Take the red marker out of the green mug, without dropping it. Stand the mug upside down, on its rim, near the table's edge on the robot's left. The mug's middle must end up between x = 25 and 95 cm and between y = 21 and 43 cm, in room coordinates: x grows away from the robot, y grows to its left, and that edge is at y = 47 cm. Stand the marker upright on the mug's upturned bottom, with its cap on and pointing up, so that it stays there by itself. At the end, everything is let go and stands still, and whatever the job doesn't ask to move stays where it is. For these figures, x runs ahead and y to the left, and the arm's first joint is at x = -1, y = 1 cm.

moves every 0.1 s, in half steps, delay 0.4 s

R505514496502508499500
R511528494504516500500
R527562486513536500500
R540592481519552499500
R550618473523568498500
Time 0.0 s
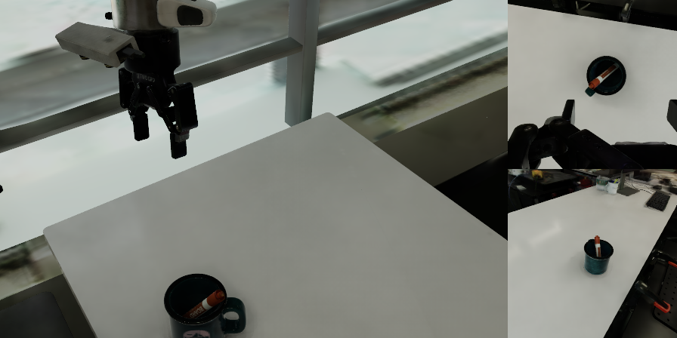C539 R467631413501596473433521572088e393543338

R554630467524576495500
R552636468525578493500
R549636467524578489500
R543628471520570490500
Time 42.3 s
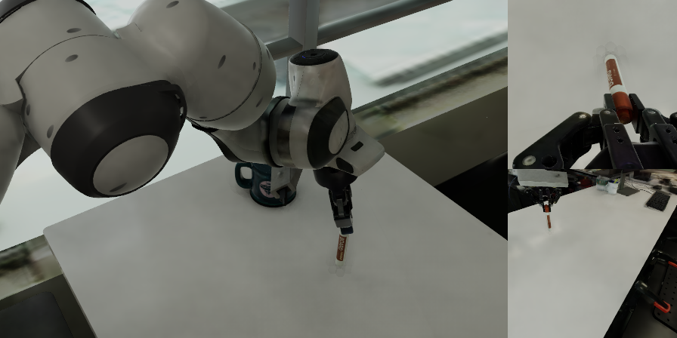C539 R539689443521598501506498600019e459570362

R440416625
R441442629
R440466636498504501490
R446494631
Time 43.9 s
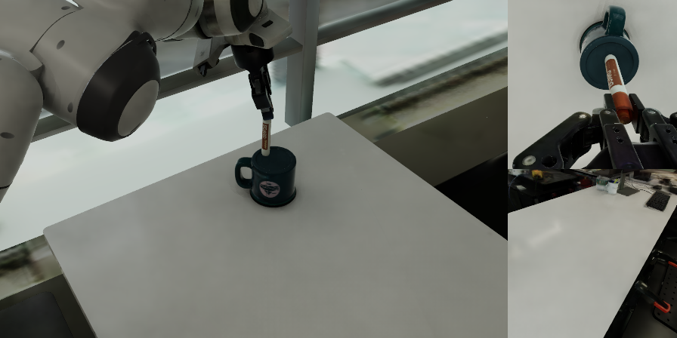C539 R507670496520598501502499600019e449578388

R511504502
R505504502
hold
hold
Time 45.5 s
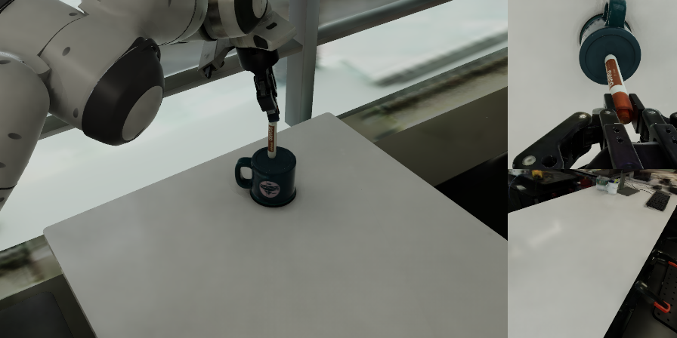C539 R510673496522598499504500600019e450581389

R500500500500500500490
hold
hold
hold
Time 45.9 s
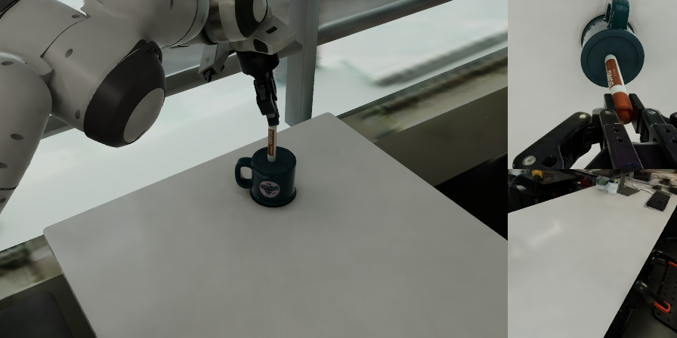C539 R510674496522598498504501600019e450582390

R498500501500500500540
R498500501500500500540
R498500501500500500540
R498500501500500500532
R496482500500500500523
R492464501500500500514
R485432499
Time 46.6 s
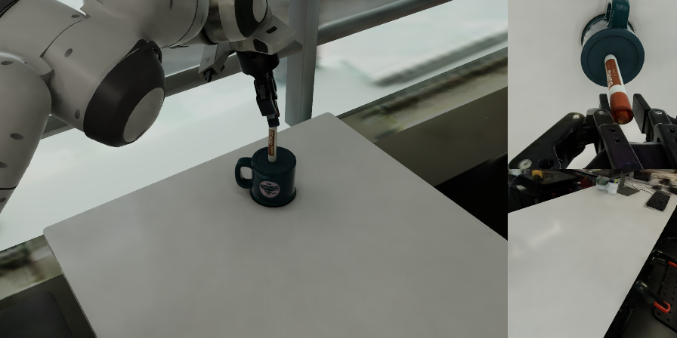C539 R510674496522598498504501600038e450582390

R476404498
R469396497
R466400496
R470424494
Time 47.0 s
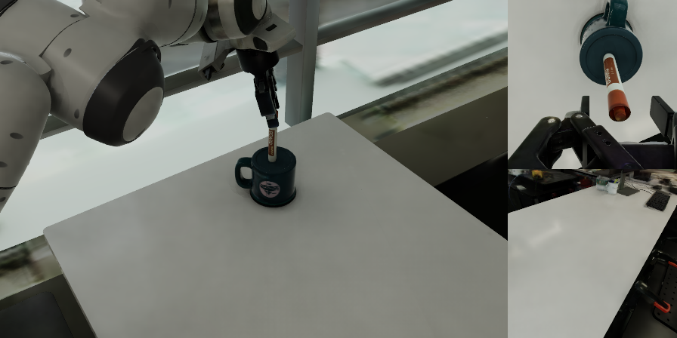C539 R510671497523597498505501600061e449581390

R476448494500498506500
R483474494500496506500
R487490494500496506500
R487496494500496506500
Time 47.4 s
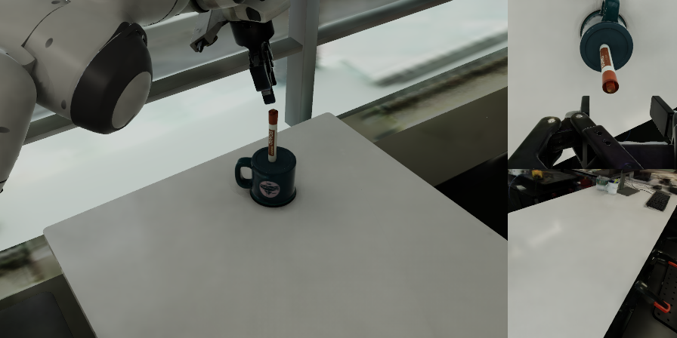C539 R507657497524597498506501600061e446577389

R487498494500496506500
R488498496500496506500
R490498495500494506500
R492496495500494504500
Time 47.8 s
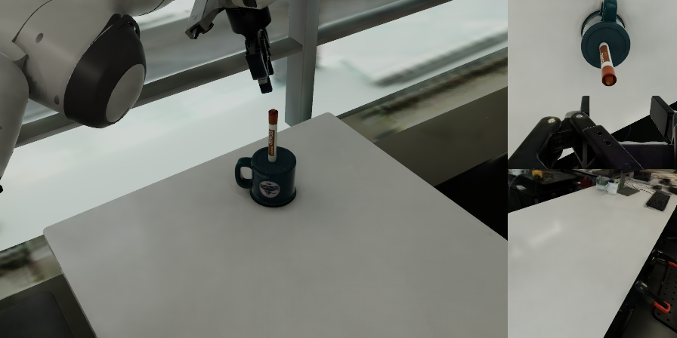C539 R507654497524597498507501600061e445575388

R493496494
R497496493
R498498494
R498500494
R499502496
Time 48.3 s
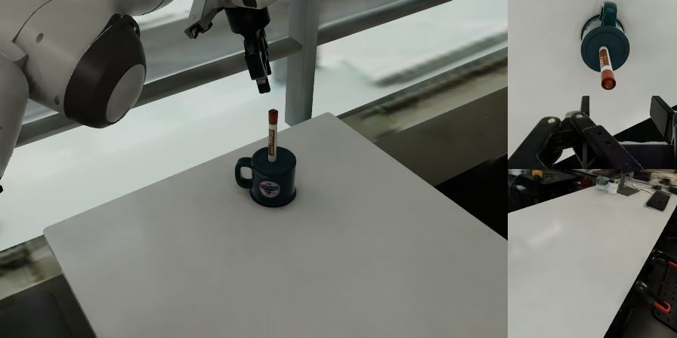C539 R505654497522598498505501600061e445575388

hold
hold
hold
hold
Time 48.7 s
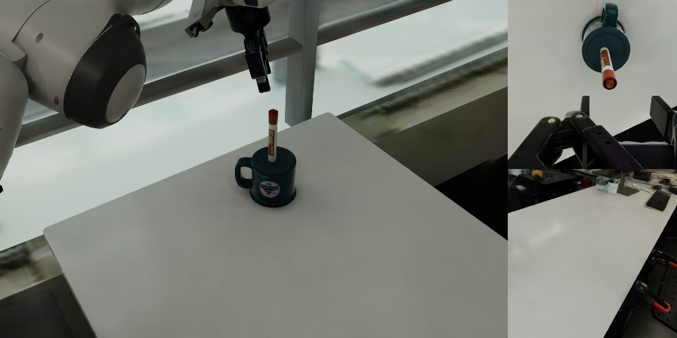C539 R505653497521598498504501600061e445575387

hold
hold
hold
hold
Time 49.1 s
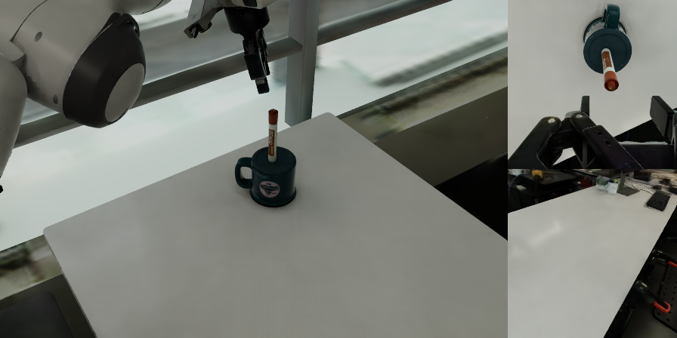C539 R505653496521598498504501600061e445574387

hold
hold
hold
hold
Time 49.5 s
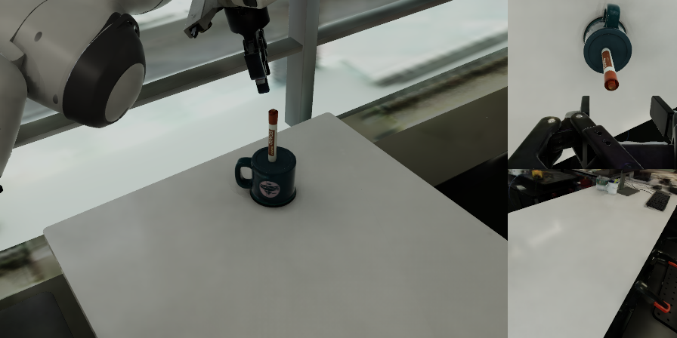C539 R505653496522598498504501600061e445574387

hold
hold
hold
hold
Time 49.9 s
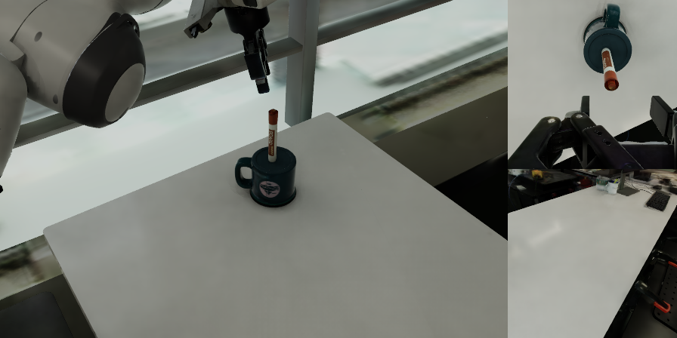C539 R505653496522598498504501600061e445574387

done
